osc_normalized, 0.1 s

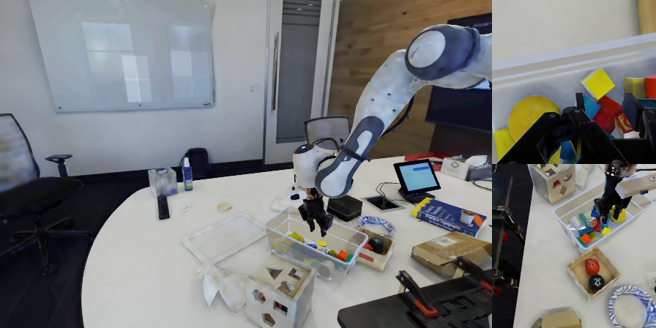R 556 102 90, 0 -28 -96, -93 -36 10, 46. Camera -151 621 662, 89 -29 -35, -30 -95 1

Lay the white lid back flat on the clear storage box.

[0.002, -0.013, 0.067, 0.094, -0.002, 0.001, -0.03]
